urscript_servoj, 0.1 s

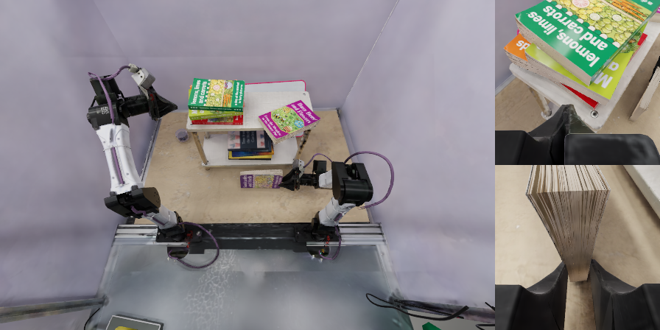R joints -4 96 23 17 -80 -49, 237 -161 47, 16 97 -16, 97 -19 -13, 21. L joints 17 89 115 -59 68 31, 357 260 436, 58 -78 -23, -80 -60 1, 0. Camera -176 -3 952, 49 1 -87, 0 -100 -1
servoj([-0.0674, 1.6829, 0.3955, 0.2976, -1.3892, -0.8548]) # right
rq_move(193) # right
servoj([0.3029, 1.5485, 1.9988, -1.0250, 1.1801, 0.5326]) # left
rq_move(255) # left

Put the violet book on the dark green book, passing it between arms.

servoj([-0.0673, 1.6682, 0.3945, 0.2332, -1.3990, -0.8809]) # right
rq_move(255) # right
